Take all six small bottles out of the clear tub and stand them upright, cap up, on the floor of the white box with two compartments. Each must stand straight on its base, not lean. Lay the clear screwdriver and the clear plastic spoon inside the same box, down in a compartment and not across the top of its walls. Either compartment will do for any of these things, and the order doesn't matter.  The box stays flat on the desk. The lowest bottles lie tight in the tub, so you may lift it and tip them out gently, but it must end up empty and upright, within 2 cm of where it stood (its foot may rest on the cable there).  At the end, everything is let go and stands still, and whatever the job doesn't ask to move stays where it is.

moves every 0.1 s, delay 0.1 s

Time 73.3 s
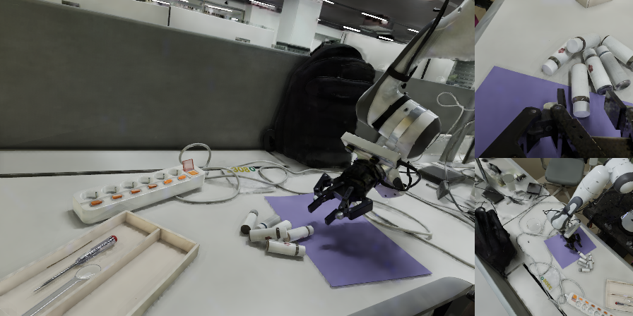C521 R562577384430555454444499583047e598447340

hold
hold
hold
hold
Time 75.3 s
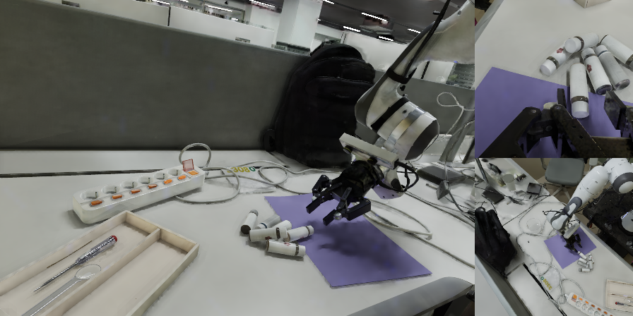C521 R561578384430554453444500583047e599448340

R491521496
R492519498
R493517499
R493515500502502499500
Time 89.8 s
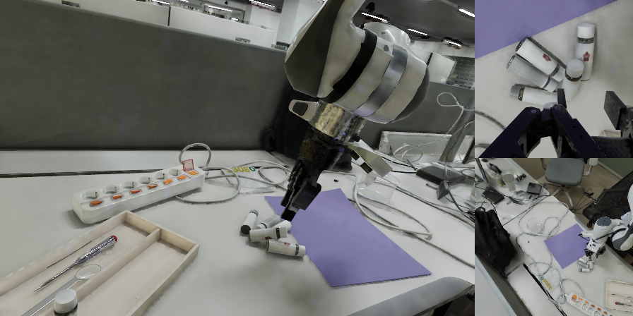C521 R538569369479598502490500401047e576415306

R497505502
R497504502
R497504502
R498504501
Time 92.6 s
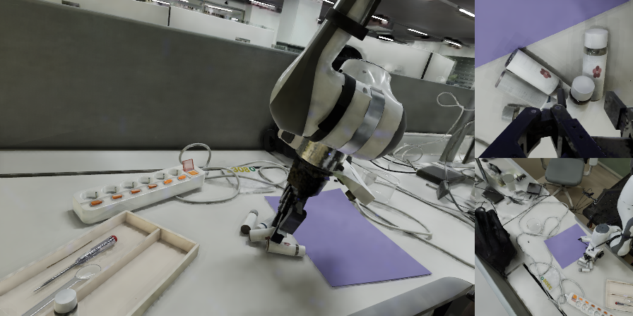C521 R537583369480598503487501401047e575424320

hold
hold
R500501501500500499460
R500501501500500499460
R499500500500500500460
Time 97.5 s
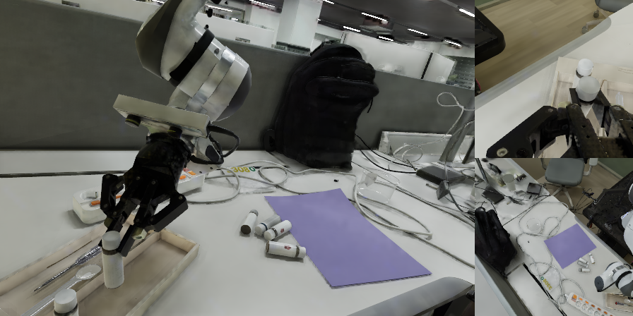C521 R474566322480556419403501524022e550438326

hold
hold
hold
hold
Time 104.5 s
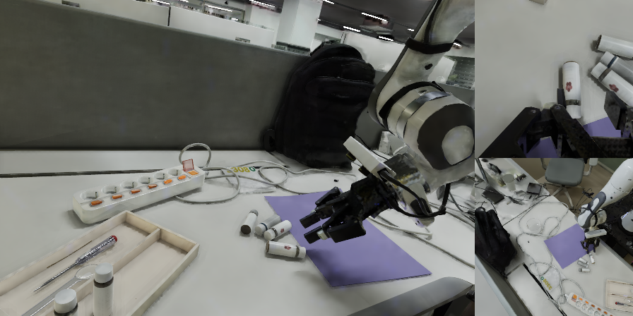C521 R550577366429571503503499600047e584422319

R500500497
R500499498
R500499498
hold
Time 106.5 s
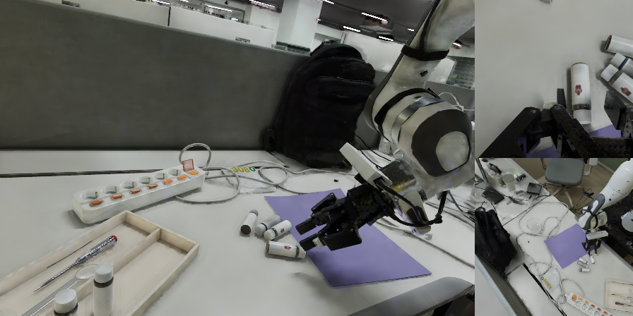C521 R547580363429570502502499600047e584424321

R493519506
R494517506
R494517507
R493517506
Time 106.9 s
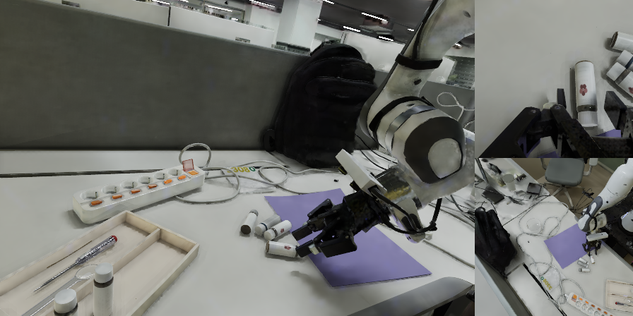C521 R546583362429570502502499600047e584426324

R493516506
R494514505
R496511505
R497509506
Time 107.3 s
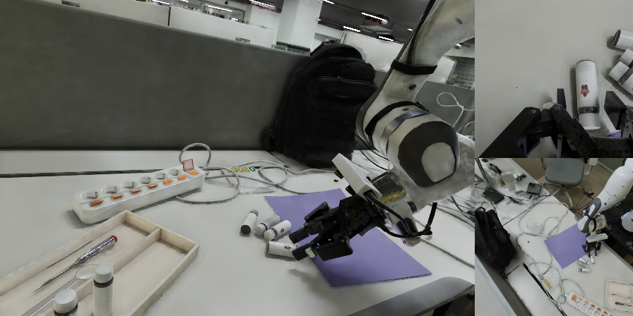C521 R545585362429570502502499600047e584428326

R497508506
R497508506
R498507504
R499506502
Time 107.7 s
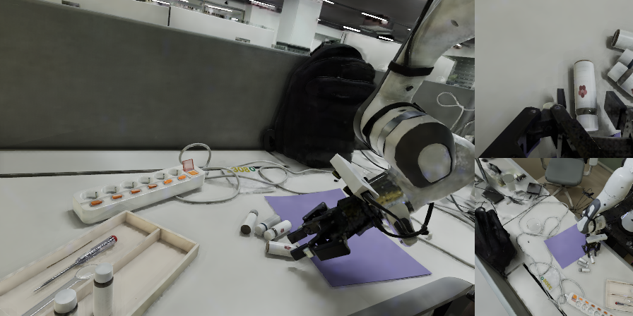C521 R545586363429570502502499600047e583429327

R501504501
R502502501
R502499501
R502498500
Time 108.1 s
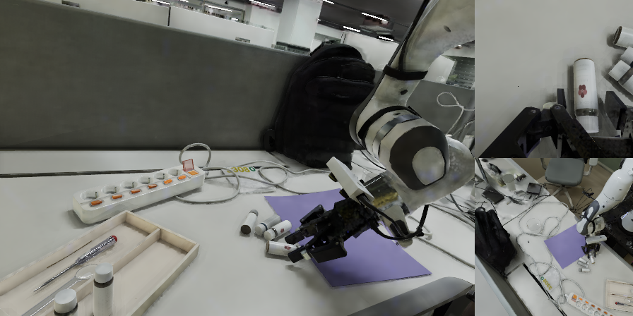C521 R544588364429571501501500600047e583430328

R500498500
R500497499
R499497499
R499497499
R499497499
R500497499
R500497500
R500497500500500501460
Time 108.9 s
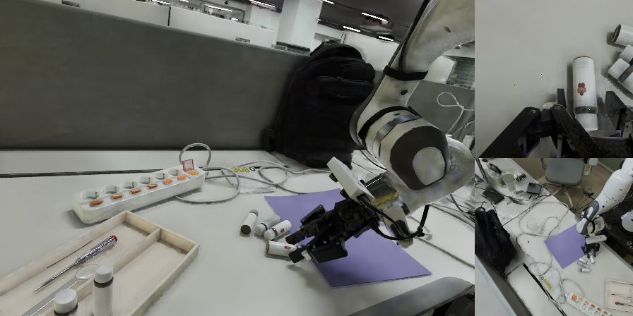C521 R545588364429571501501499600047e583430328

R500497499500500501460
R499497499500500501460
R499497499500500501467
R499498499499500501476
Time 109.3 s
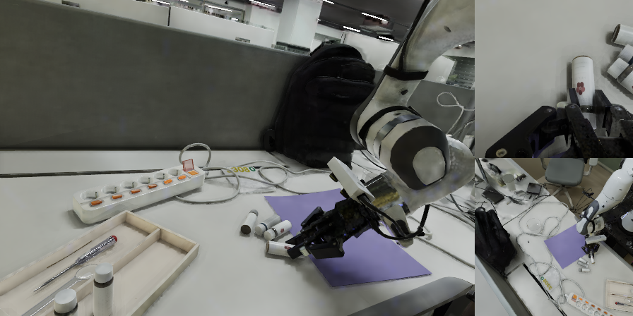C521 R545588364429571502501499600023e583430328

R499498499499500501478
R500499498499500501479
R500499498499500500479
hold
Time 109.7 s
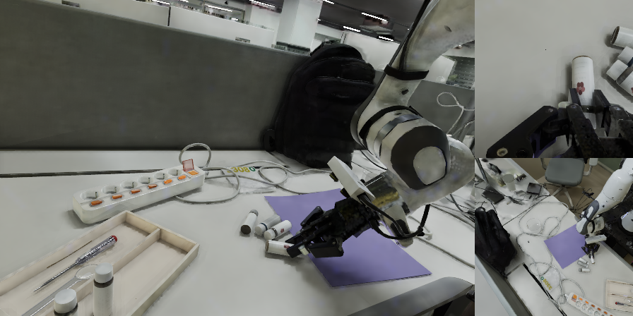C521 R544588364429570502502499600022e583430328

hold
hold
hold
R500497499
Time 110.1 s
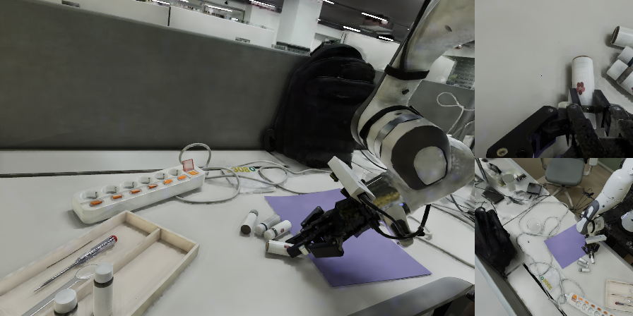C521 R545587364429570502502500600022e583430328

R500494499
R500479500
R500465500
R499449499502498500490
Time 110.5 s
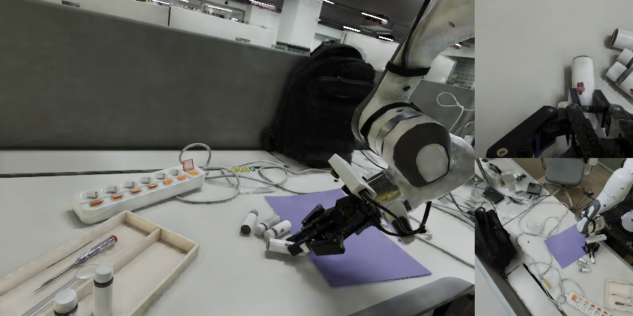C521 R545585364429570501502501600022e583428325

R498437498503496500490
R493441494508490499490
R489448491513485499490
R481467486519476499490
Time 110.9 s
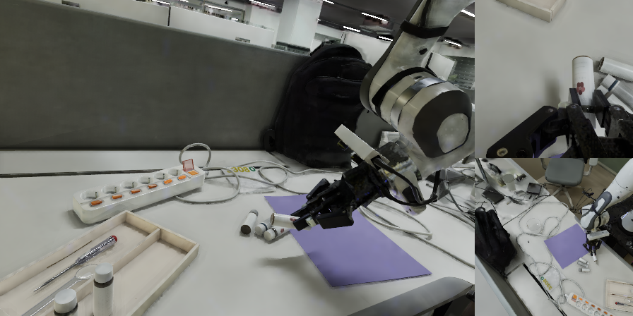C521 R543570365429570500496496600022e582419314

R474482483525469499490
R468494481530461500490
R465501481534456500490
R465504483536454501490
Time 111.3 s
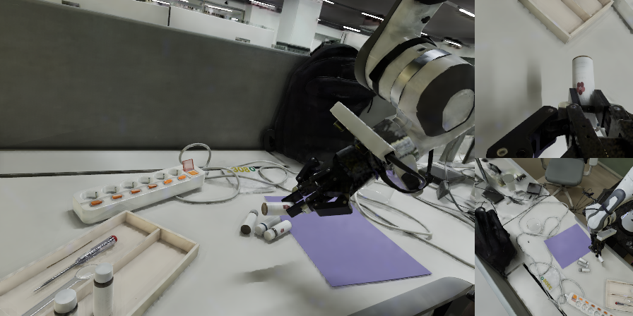C521 R535562360429570494466473590022e579414304

R465504485537453501490
R466505487538454502490
R466504489539454503490
R465504490539453505490
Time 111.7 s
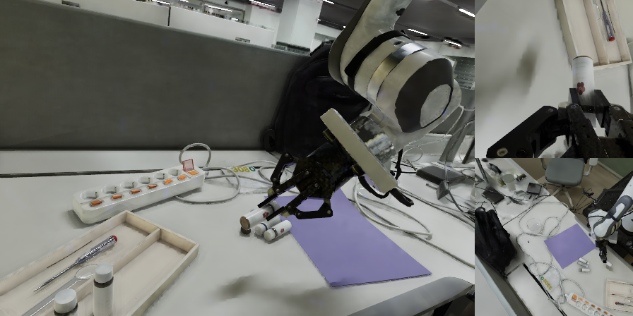C521 R524562353431571485433445550022e576414303

R464504492538454506490
R463504494538454508490
R462504495538454509490
R461505495538453510490
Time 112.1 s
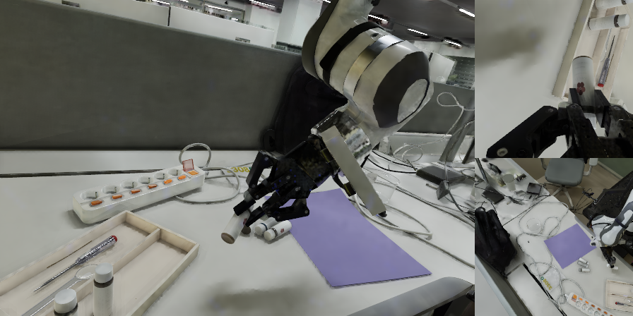C521 R514562346433571478428431493022e572414302

R460506495537453511490
R460508495537453512490
R459510495536453513490
R459511495536453514490
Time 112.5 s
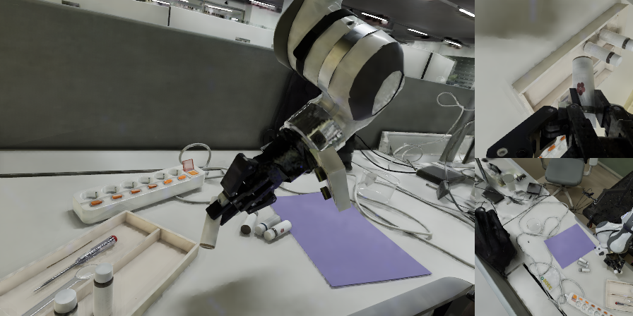C521 R503560341436572472454435439022e569414302

R458511495535453515490
R458511495535453517490
R457511495534452518490
R458511496532455518490
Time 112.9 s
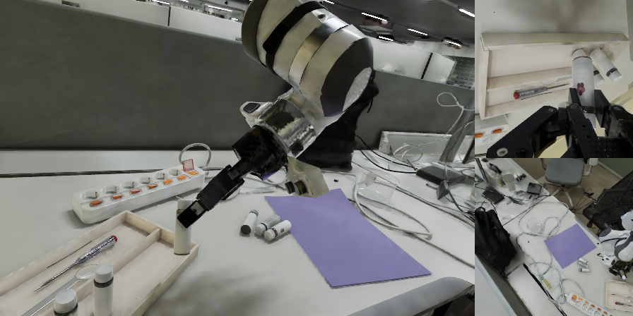C521 R492560336439572466500457410022e566416303

R458511497531457518490
R463512499526464517490
R467514501522469515490
R475517505516479511490
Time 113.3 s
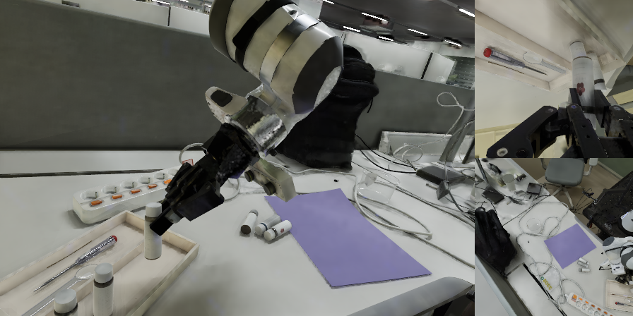C521 R483561331442571460544486411022e563418306

R480520508512486508490
R485521509508492505490
R487521509506495504490
R488517510504497503490
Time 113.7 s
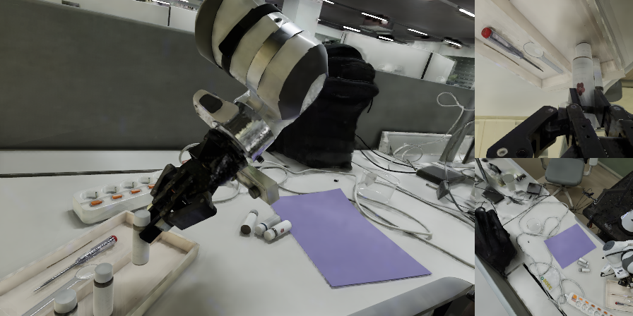C521 R480564330443571459556497417022e561420309

R488514510504498502490
R488510510504498502490
R489509510504498502490
R489508509504498502490
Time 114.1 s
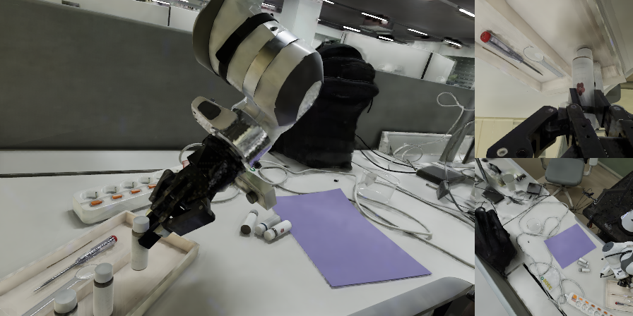C521 R480566330443571458557497418022e561422312

R489508509504499502490
R490507507502499502490
R493505504
R496503503
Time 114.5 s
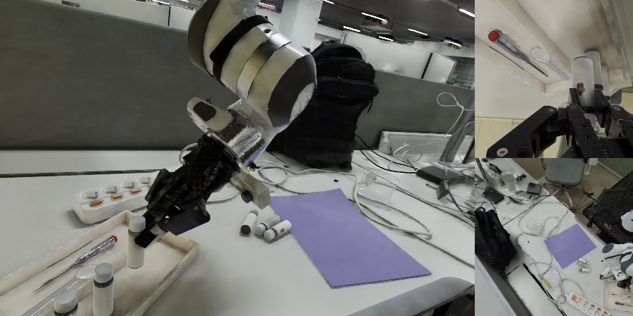C521 R478567332443571459558500419022e560423313

R499501502
hold
R501498500
R501497500
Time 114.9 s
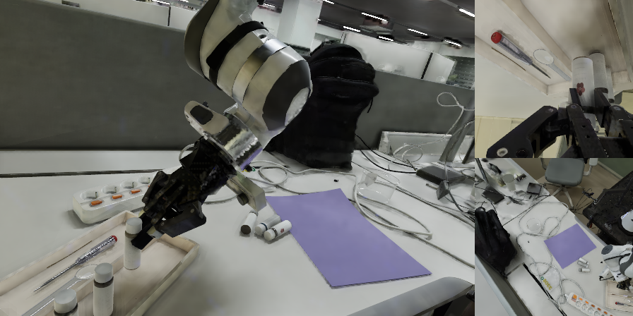C521 R477568332443571459558501419022e559424315

R502497500
R502497500
R502497500
R501497500
R501497499
R501498499
R501498499
R501498498
R501499498
R501503497
R501507496
R500512495
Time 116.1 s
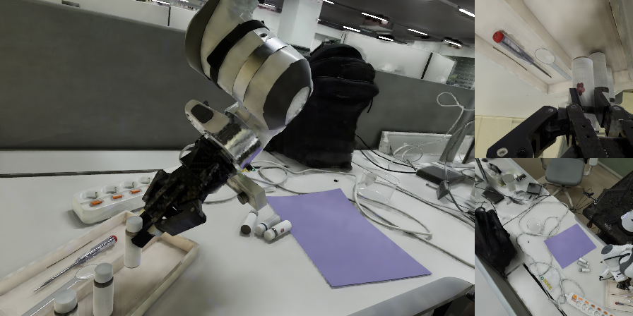C521 R477568333442571460558501419022e560424315

R499518494
R497523494
R496528494
R496527495
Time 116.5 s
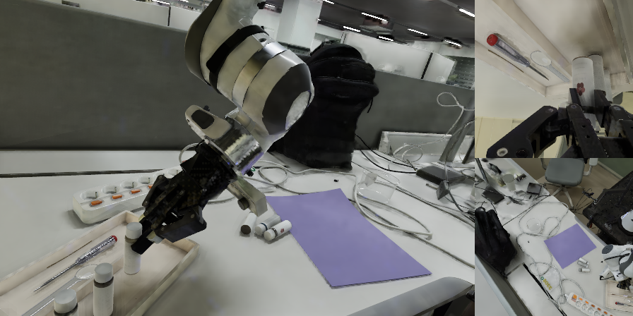C521 R477570331442571460558501418022e559425316

R495525497
R493520500e498517520
R492516502e499515518
R492512503
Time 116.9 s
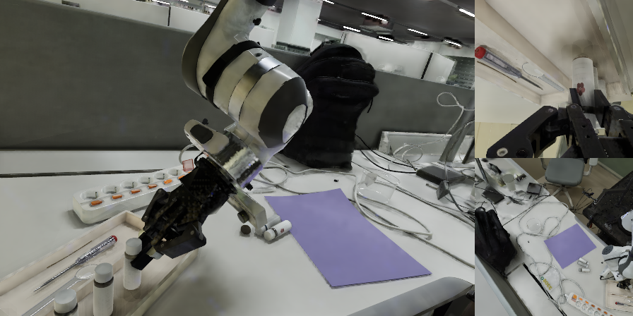C521 R478575329443571459558500419022e558428319

R493510504
R494509505
R495509504
R496508503500499501519
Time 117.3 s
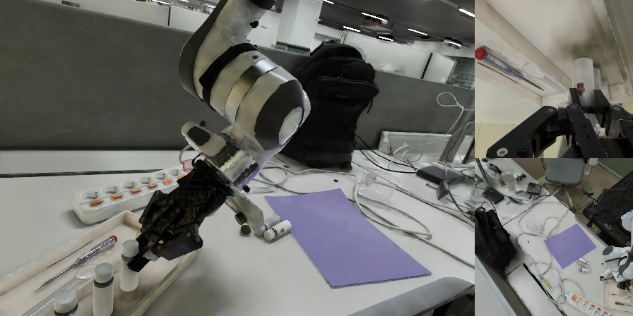C521 R477575329442571460558501418022e559429321

R497506502500499500519
R499504501500500500519
R500502500500499500510
hold
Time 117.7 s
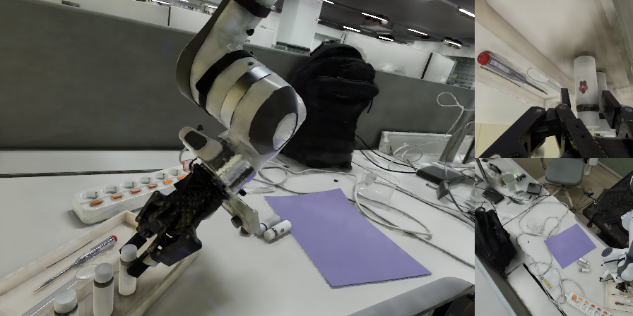C521 R475577330442571460558501418040e558431323

hold
R502498499
R501498499
R501498500
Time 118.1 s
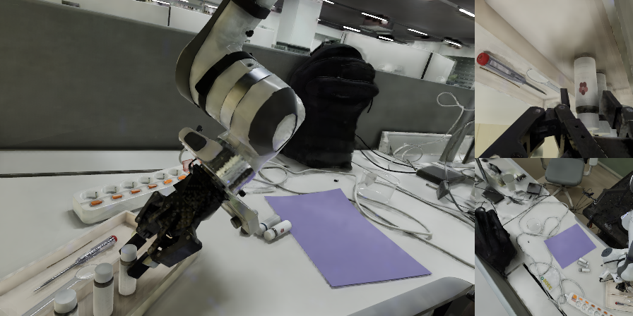C521 R476578330442571459558501419041e558431323

R501498499
R501498500
R501498499
R502496500
R504493501
R510484506
R516475509
R520467511
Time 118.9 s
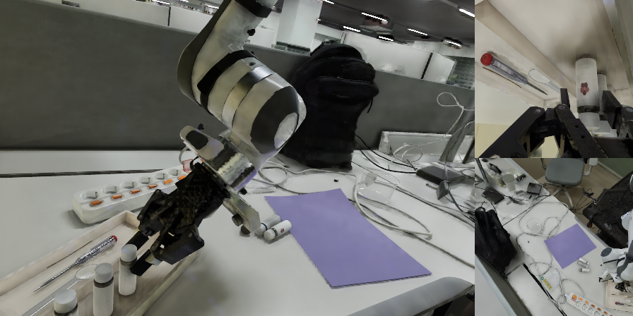C521 R476577331442571460559502419041e559430323

R524464510
R527465512500498498500
R528468514500495497500
R534469525501491497500e517482481
